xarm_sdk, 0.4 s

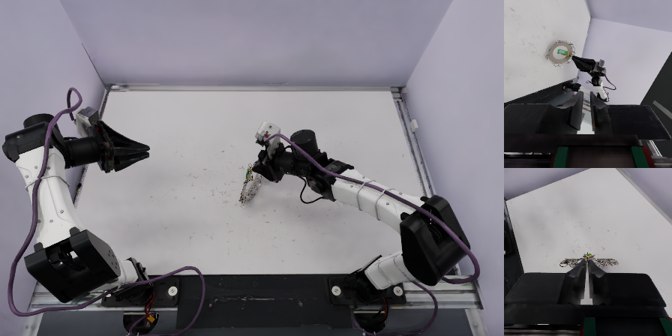R 302 -8 171, 42 81 -42, 88 -47 -2, 2. L 248 253 335, 50 -78 -36, 28 -25 93, 13. Camera -172 9 946, 52 0 -86, -1 -100 0
right.set_servo_cartesian([302.4, -7.8, 170.6, -176.7, -65.2, 59.0])
right.set_gripper_position(21)
left.set_servo_cartesian([247.8, 253.5, 335.1, 111.3, 5.6, 35.0])
left.set_gripper_position(128)

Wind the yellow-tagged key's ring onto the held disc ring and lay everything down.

right.set_servo_cartesian([282.2, -43.3, 145.9, -179.6, -54.5, 60.3])
right.set_gripper_position(0)
left.set_servo_cartesian([247.4, 253.2, 335.7, 111.3, 5.5, 35.0])
left.set_gripper_position(120)
